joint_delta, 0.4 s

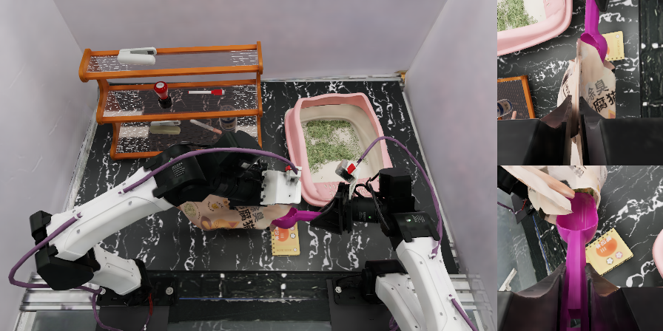R joints 4 39 30 -37 -64 -11, 140 -149 168, 25 91 -34, 78 -39 -48, 20. L joints -64 83 95 -61 7 34, 148 -11 283, 18 -66 -73, -95 8 -30, 6. Camera -166 10 934, 51 1 -86, 0 -100 -1

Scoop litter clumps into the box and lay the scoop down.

R522493493534506537480 L500500500500500500494
